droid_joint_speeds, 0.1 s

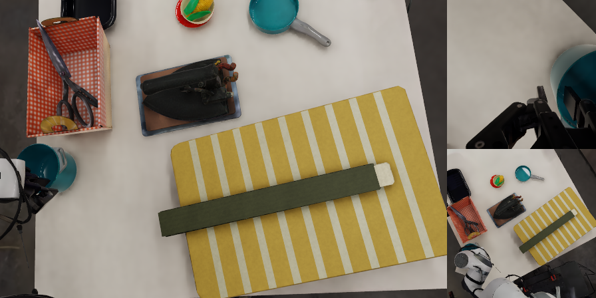R joints 11 19 21 -125 -10 141 82, 469 299 95, -2 0 -100, 67 74 -2, 28. Camera 441 -209 784, 16 18 -97, 3 -98 -18

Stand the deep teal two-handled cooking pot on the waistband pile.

[0.03, 0.07, -0.04, 0.00, -0.03, 0.07, 0.02, 0.68]
